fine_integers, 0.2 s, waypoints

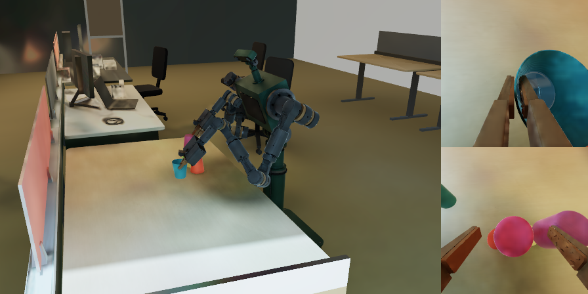R 484 -21 192, 64 -5 -76, -9 -100 -1, 71. L 637 227 131, 62 -19 -76, -13 -98 13, 5. Base. Head 12 49. Camera 1090 1967 882, -33 -88 -34, -94 35 0
48408,-2077,19233,29249,-1326,10712,7134,63663,22749,13109,27957,-1139,9998,469,0,0,0,2009,8486

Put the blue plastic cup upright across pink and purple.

48494,-2703,19458,29359,-1422,10647,7197,63663,22749,13109,27973,-1197,10122,0,-63,88,-2,2004,8473
